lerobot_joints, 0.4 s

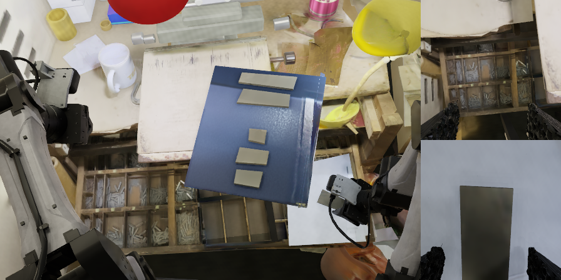R joints -14 145 43 24 -30 -80, 302 -221 -206, 29 43 -85, 92 -37 12, 63. L joints 34 73 79 -71 16 30, 258 352 232, 48 -1 -88, 0 -100 1, 50. Camera -111 24 816, 51 11 -86, 7 -99 -8
{"right_j1.pos": -14.0, "right_j2.pos": 145.5, "right_j3.pos": 43.5, "right_j4.pos": 24.3, "right_j5.pos": -30.3, "right_j6.pos": -80.3, "right_grip.pos": 67, "left_j1.pos": 34.4, "left_j2.pos": 73.3, "left_j3.pos": 78.7, "left_j4.pos": -70.7, "left_j5.pos": 16.4, "left_j6.pos": 30.2, "left_grip.pos": 53}

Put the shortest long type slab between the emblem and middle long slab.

{"right_j1.pos": -13.6, "right_j2.pos": 147.3, "right_j3.pos": 44.5, "right_j4.pos": 25.3, "right_j5.pos": -30.3, "right_j6.pos": -80.1, "right_grip.pos": 67, "left_j1.pos": 34.4, "left_j2.pos": 73.3, "left_j3.pos": 78.7, "left_j4.pos": -70.7, "left_j5.pos": 16.4, "left_j6.pos": 30.2, "left_grip.pos": 54}
